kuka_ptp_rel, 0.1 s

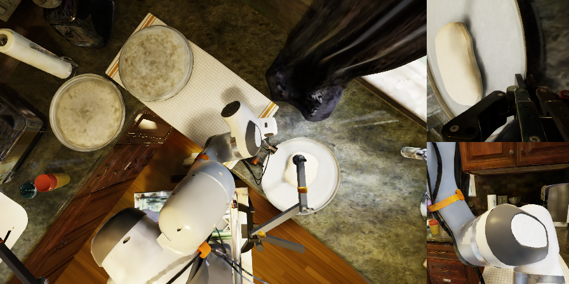R joints -27 8 -8 -138 -58 130 44, 309 -379 40, -38 -55 -75, 41 63 -66, 5. Camera 331 -191 900, 0 7 -100, 6 -100 -7

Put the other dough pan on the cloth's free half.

PTP_REL {A1 0.95, A2 -0.03, A3 0.80, A4 0.05, A5 0.53, A6 -0.73, A7 0.40}
GRIP(0.0)
